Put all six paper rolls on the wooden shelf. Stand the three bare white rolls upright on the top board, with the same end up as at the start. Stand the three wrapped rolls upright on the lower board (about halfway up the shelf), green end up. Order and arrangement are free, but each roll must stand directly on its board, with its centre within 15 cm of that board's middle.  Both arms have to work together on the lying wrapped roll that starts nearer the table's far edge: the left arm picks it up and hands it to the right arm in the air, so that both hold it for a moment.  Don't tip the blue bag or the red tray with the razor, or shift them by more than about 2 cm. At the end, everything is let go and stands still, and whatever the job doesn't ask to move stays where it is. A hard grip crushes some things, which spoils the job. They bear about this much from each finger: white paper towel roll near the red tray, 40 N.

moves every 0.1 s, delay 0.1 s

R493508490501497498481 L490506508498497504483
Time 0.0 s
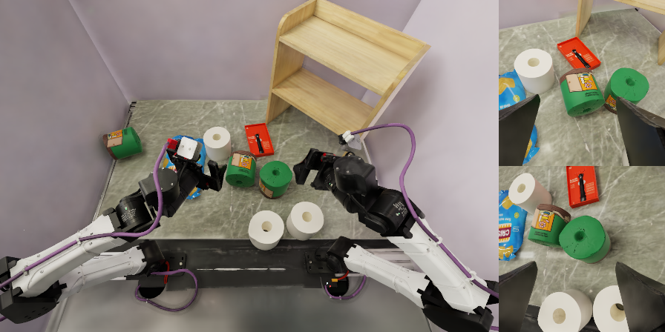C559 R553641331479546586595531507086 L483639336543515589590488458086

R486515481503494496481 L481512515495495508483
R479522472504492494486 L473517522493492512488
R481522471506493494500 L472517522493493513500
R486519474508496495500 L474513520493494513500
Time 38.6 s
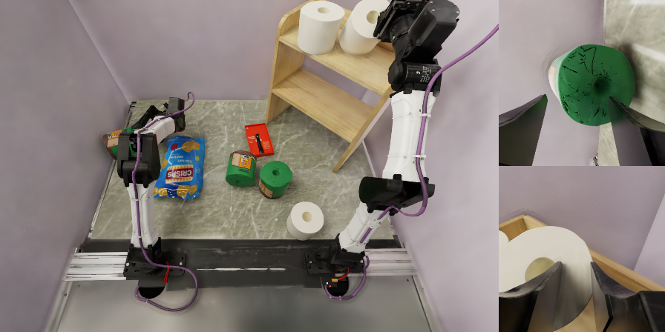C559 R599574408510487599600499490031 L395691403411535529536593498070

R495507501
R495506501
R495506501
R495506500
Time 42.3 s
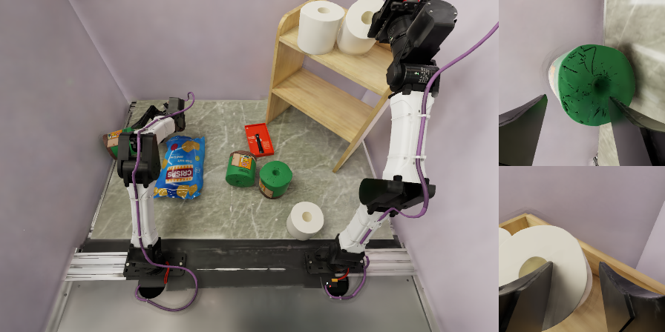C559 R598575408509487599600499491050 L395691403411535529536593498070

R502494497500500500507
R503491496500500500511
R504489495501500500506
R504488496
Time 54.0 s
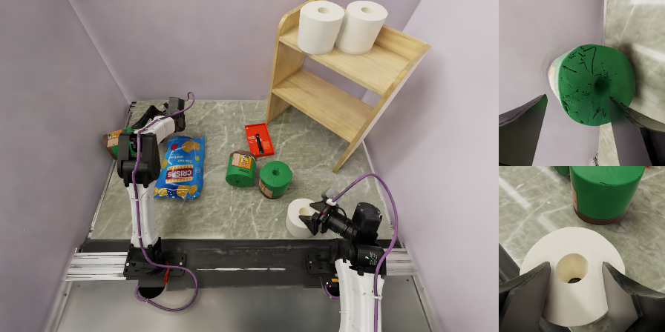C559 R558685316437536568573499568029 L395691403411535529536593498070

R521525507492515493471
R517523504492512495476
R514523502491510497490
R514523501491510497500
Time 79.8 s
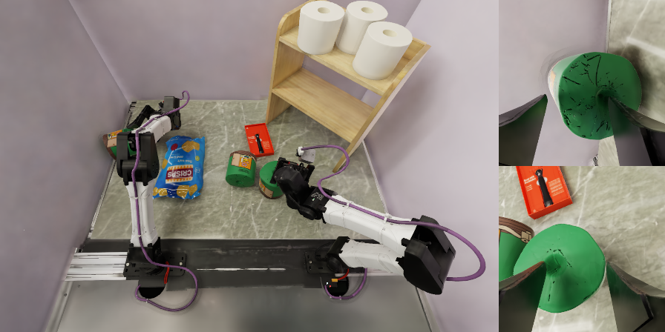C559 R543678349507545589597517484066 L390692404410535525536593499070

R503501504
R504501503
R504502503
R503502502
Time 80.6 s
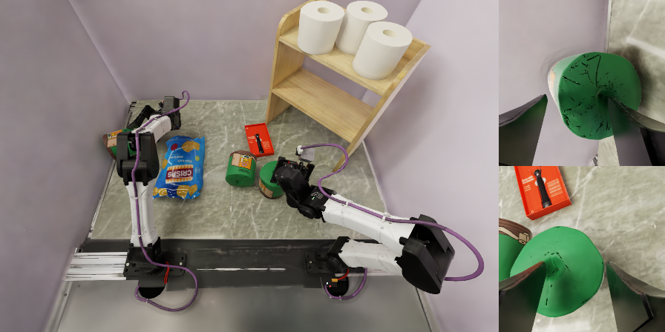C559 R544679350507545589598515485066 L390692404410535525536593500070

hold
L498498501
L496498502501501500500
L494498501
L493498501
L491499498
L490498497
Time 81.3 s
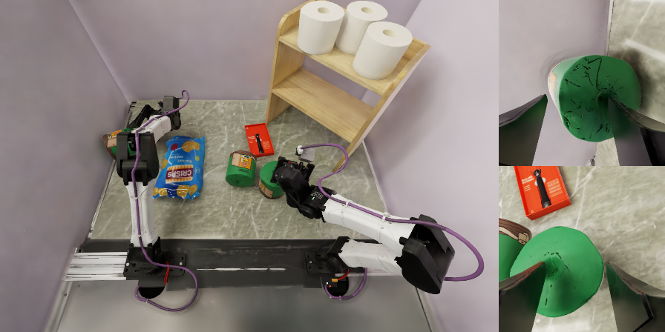C559 R544679350507545589598515485066 L389693404410535526536593502070

L490497496
L491494497
L491493498
L491490499501503499500
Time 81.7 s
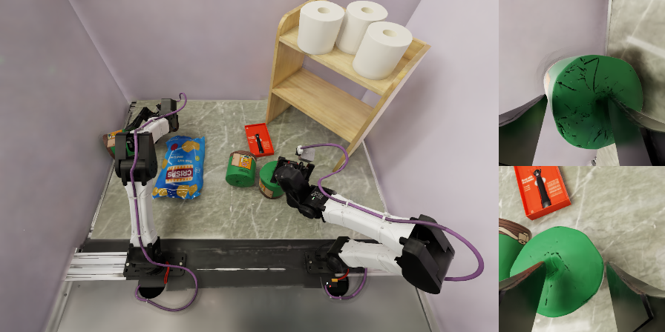C559 R544679350507545589598515485066 L387695403409535524536593500070

L491488500501503499500
L491487500502503499500
L490486500502502499500
L490487500
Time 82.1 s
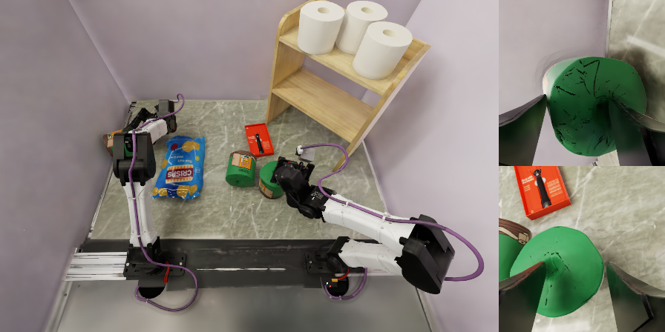C559 R544679350507545589598515485066 L385695402410535525536593499070

R500505502 L490487500
R501510503 L490488499
R501516504 L489488498
R500520505 L488488497
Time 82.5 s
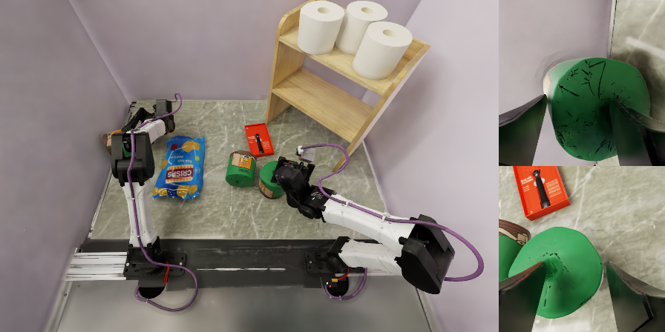C559 R545679350508545589598515484066 L383695403410535525536593500069

R497520506 L489489495
R496519507 L490490493499501500500
R496517508 L493490493
R497516507 L494490495
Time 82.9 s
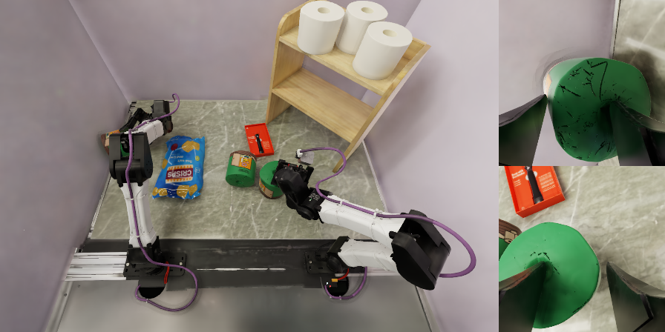C559 R545685351508545589597515483067 L382695402410535525536593500069

R498515504500498500460 L494490496499501499460
R499513501499498498460 L494490496499501499460
R501512499498498497460 L495491496500501499460
R501512498497498496460 L497494498500502498460
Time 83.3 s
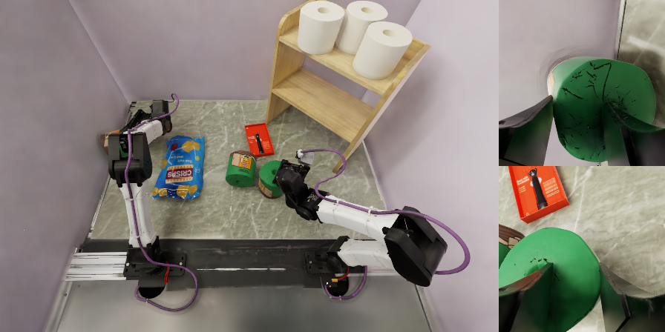C559 R544686353507543590597519483045 L381694401409534524535594500048

R501512498497498496460 L498495498500502498460
R500512498497498496460 L498496500500501498460
R501512498497498496460 L499497500500501499460
R501512497497498497490
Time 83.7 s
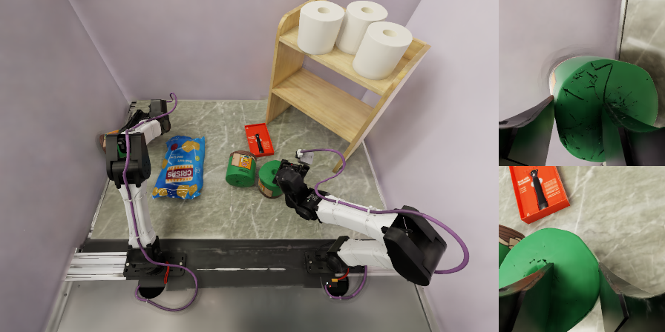C559 R544686354507542590597519484045 L380693401410536525537593499047

R502500496497499497490 L502486501
R503488495496499497490 L505475502
R503470495496499497490 L510457503
R504452496497500497490 L513441505
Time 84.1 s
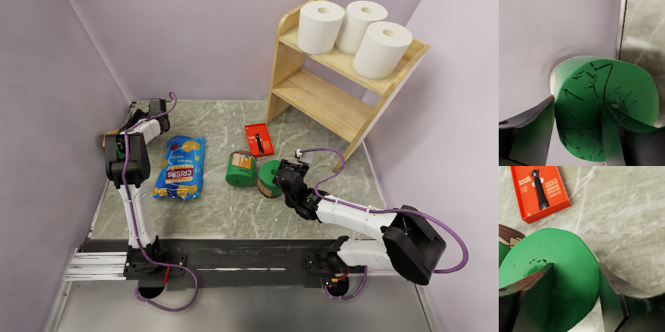C559 R544685353506544590597517485044 L380691401411538526539592496045

R503445498 L515438504503498502460
R500441501502501502490 L515439502504498503460
R500454502503501503490 L514457499502498503460
R500467502503501503490 L512474496500498504460
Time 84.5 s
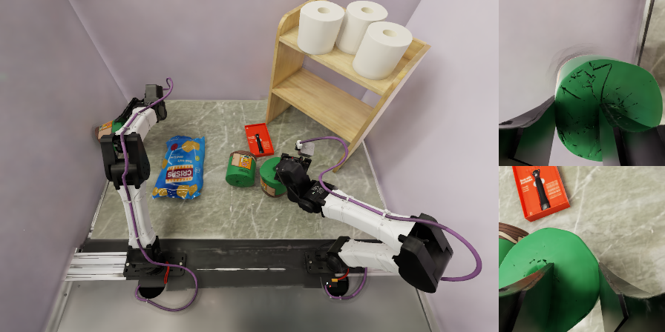C559 R544675352507548588598512486044 L382677403412539527540592499042

R500476502504502504490 L509484496500498504490
R499475503505502505490 L507487497501498504490
R497472505507502506490 L507486499503498504490
R497471507507502507490 L507486500503498504490
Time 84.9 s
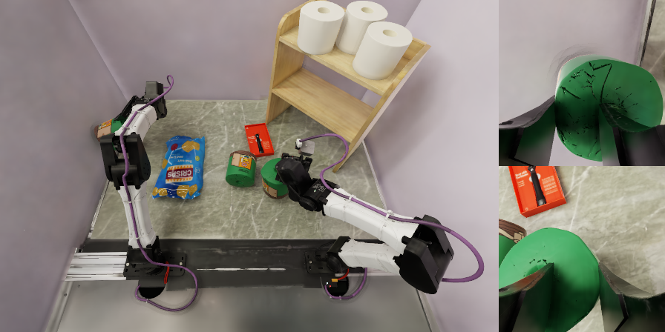C559 R545676351508550586599508486044 L383676402412540525541591496041

R497472507507502507490 L506486500503498504490
R498478506506502506490 L504486500503498504490
R499488503504502504490 L500489499503498504490
R500497502 L497494498501498503490
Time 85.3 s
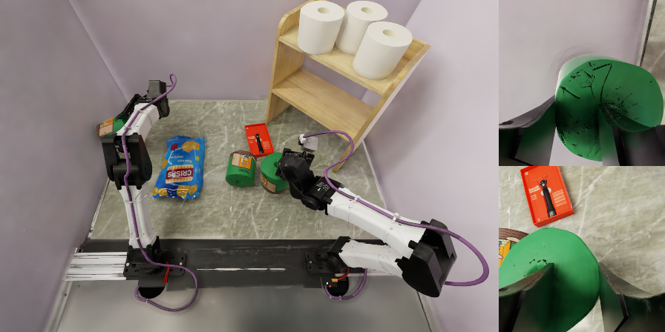C559 R544669352506546589598514486044 L385674403411537526538592498041

L497496499
L498498500
L498499501
hold
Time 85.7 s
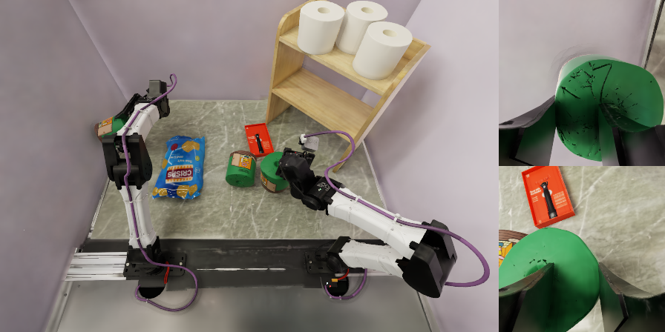C559 R545669352506546589598515486044 L385673402410536525536593498041

hold
R500502500
R500503500
R500503499
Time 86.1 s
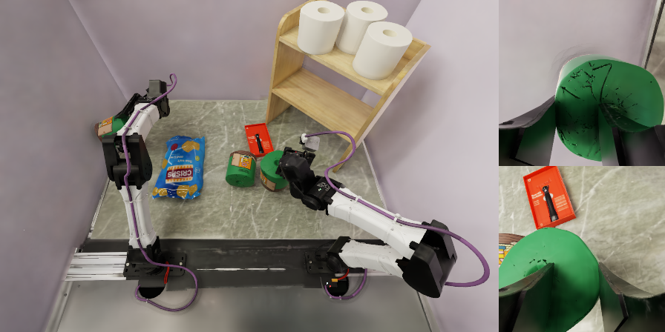C559 R545668353507544589597516485044 L385673402410535525536593499041

R500504499
R500504499
R498494509501504498490
R497483519504508497490
R494466533508514496490
R493450542512519495490
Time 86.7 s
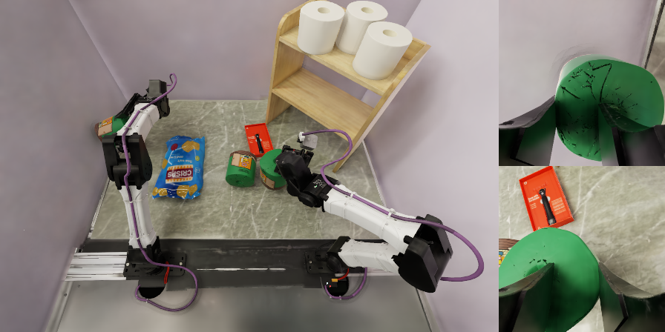C559 R544668356511544589597514481044 L385673402410535525536593500040

R495442546514522495490
R498443545513524493490
R502447541512525491490
R504449539511526489490
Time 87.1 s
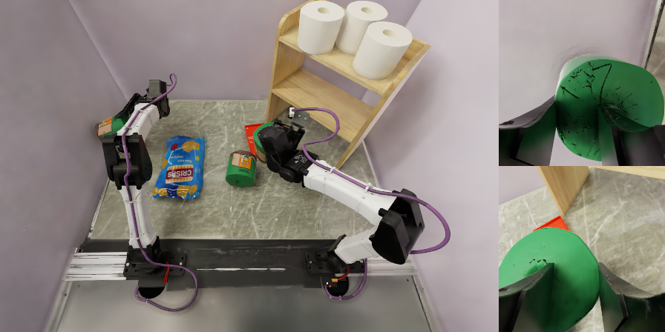C559 R537649374532528591592516463044 L385673402410535525536593499040

R505448538511526489490
R505446538511527490490
R504447537509525490490
R502449537508523489490
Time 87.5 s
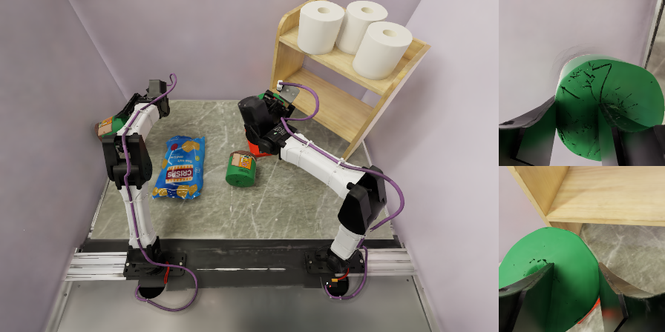C559 R533635387551515585582521447044 L385673402410535525536593499040

R506462531504518489490
R510472527501513490490
R515481525500508493490
R517485525499504495490
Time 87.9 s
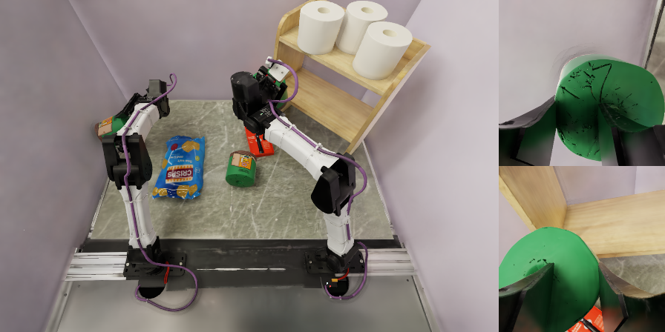C559 R534625400568504574571521433044 L385673402410535525536593499040

R521489525499501496490
R521494527498499497490
R520499529497496496490
R518501531497494496490
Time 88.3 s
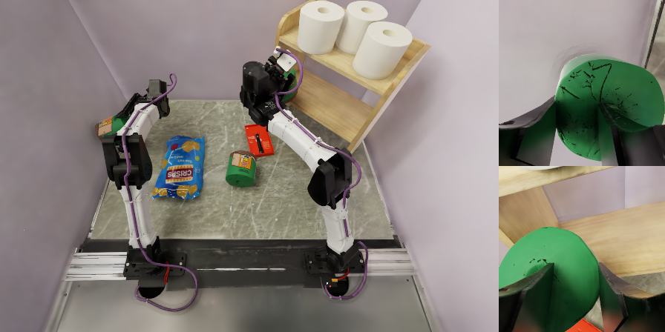C559 R542623406573503568566522429044 L385673402410536525537593499040

R516502533497492496490
R514501532498491497490
R506498525498491498490
R504499521499491498490
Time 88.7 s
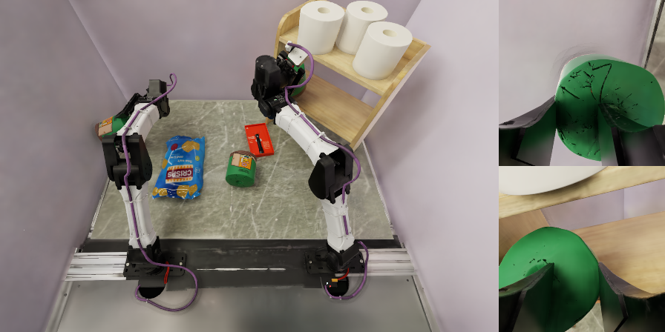C559 R552625415574502567565522428044 L385673402410536525537593499040

R501501518499492498490
R500504517498492498490
R497505515498493498490
R496507513497493497490
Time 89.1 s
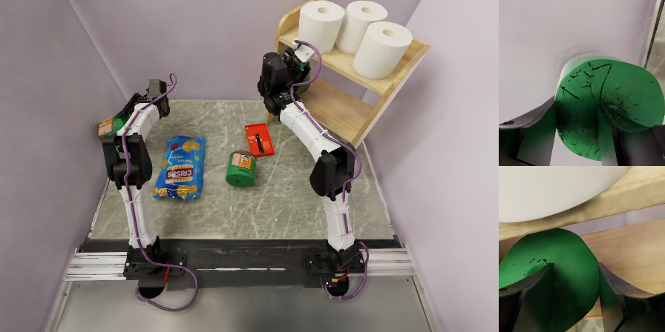C559 R555625418574502568566522428044 L385673402410536525537593499040

R495506511497493498490
R497504509498494498490
R498506509497494498490
R498508509497494498490
